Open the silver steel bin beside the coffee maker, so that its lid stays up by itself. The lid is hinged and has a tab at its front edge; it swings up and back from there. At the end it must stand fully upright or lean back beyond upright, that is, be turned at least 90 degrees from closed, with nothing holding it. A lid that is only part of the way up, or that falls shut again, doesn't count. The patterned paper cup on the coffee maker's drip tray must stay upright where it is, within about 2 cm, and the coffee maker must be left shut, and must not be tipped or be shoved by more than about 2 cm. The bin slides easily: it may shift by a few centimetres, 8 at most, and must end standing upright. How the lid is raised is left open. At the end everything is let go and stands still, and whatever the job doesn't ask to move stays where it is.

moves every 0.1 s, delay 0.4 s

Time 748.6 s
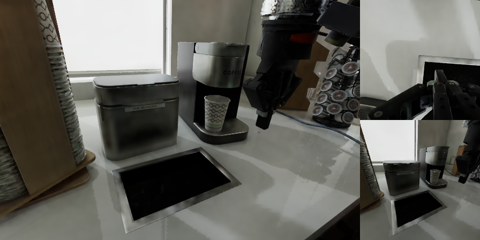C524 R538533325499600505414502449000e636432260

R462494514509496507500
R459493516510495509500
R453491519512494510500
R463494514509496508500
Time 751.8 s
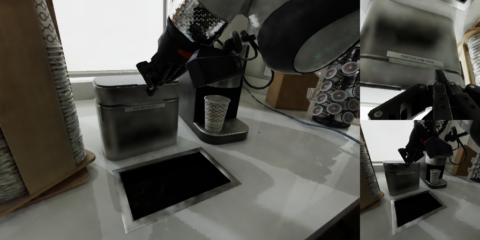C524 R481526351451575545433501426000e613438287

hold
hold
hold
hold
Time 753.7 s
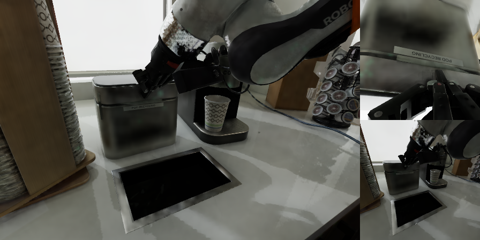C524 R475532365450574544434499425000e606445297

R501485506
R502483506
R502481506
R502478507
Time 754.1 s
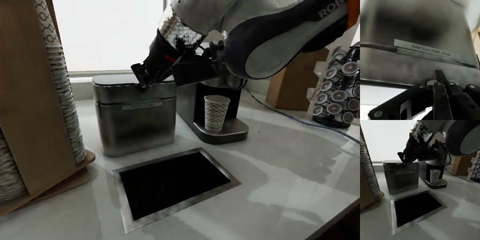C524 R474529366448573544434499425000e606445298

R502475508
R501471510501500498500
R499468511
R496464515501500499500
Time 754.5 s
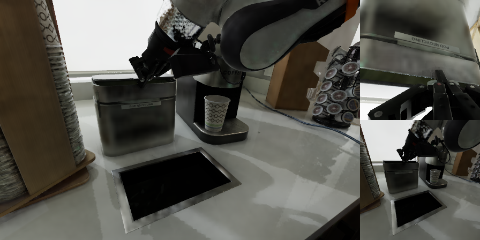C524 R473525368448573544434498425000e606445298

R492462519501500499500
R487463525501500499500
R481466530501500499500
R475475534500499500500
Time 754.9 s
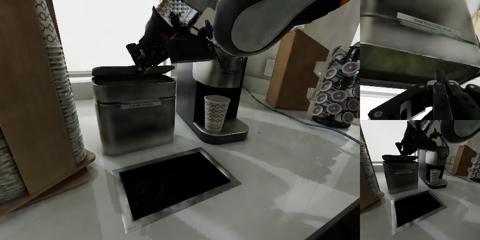C524 R470517371447572545434499425000e607445298

R471482536
R474491528
R474497525498499500500
R476500521
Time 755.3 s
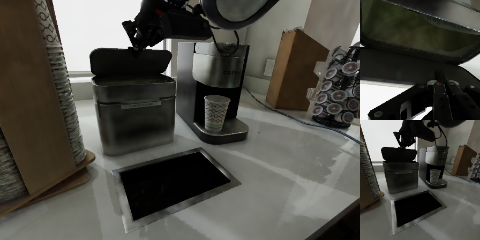C524 R467506378447570548433501425000e606446300

R478500520
R482499519499499499500
R487499513
R490500511
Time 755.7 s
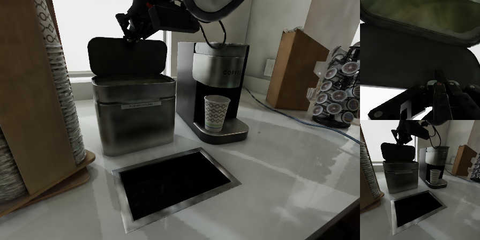C524 R461503387446569549433500425000e601452306

R492500510
R494500510
R494500510
R495501510
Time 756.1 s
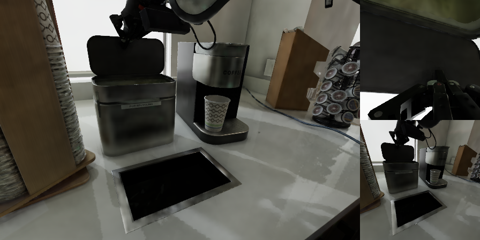C524 R455503392445568548434499425000e596458310

R495501509
R496501508
R497501506
R499500503
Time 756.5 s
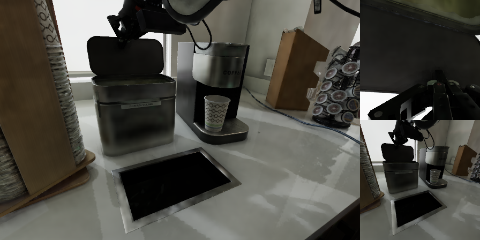C524 R453503394445568548434500425000e594461311

R501500502
R502500501
R503500501
R504500501
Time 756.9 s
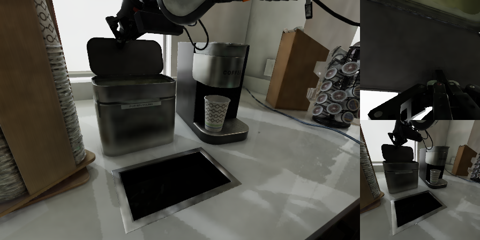C524 R451503396445568549434500425000e592463312

R503500500
hold
hold
hold
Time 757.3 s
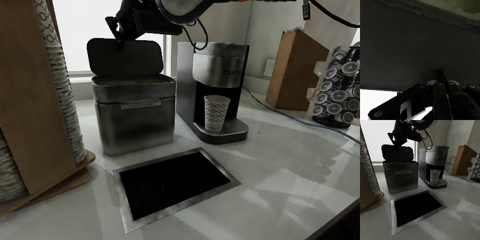C524 R451503396445568548434500425000e591464312

hold
hold
R506496490500500500540
R511492481500500500540
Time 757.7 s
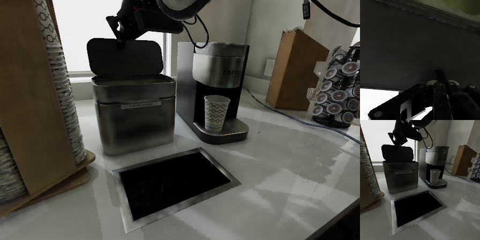C524 R452503396446570547434500425000e591464312

R518482469500500500540
R526473459500500500540
R530462455500500501540
R533456454500501501540
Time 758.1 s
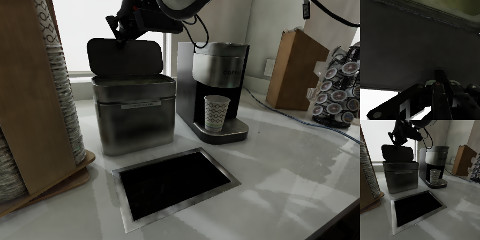C524 R452503396446570547434500425008e592463312

R530469466500501500540
R525485477499502499536
R520501486499502499526
R514508491498501499517
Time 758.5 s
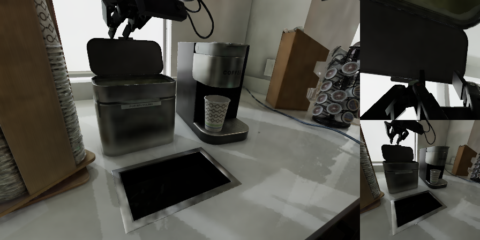C524 R454492386445569547435500424052e596456307

R511508493498501500507
R509505494
R508502494
R505501494
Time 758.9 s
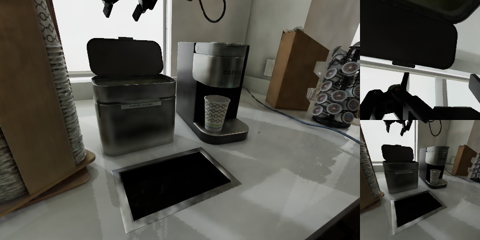C524 R458487382445569548435501424085e601450302

R503501495
R500501497
hold
R498501502
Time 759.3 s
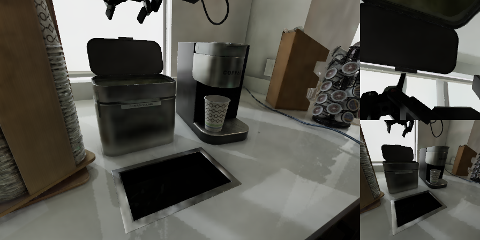C524 R460488382446570547434500425089e602449302

R498500502
R498500502
R498500502
R498500502
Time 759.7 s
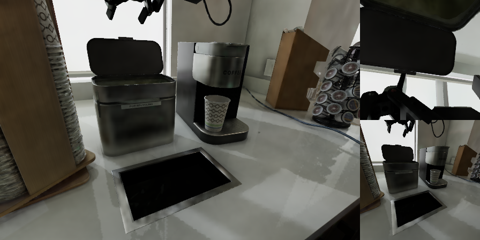C524 R461488380446570547434500425089e603448301

R498500502
R498500502
R498500502
R498500502
R498500502
R498500502
R498500502
R498500502
R498499502
R498499501
R498499501
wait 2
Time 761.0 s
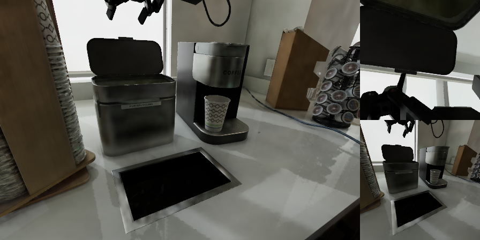C524 R461488381446570547434499425089e603448301

done
